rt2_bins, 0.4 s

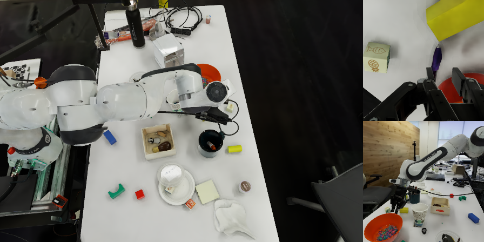R 758 184 48, 14 45 -88, -95 30 1, 31. Camera 565 -399 999, 3 45 -89, 100 -8 -1

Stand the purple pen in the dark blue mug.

0 130 134 117 128 128 128 166
